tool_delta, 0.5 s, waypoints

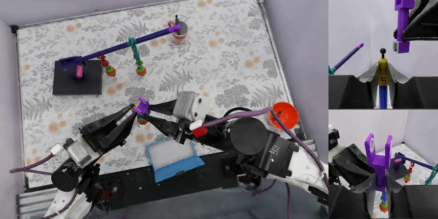R -41 441 78, -95 -4 32, 32 0 95, 15. L -81 496 88, 63 -55 55, 66 1 -75, 14. Camera 883, 0 98 18, 100 0 0

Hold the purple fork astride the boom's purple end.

R499500500500500500485 L500502500499500500486
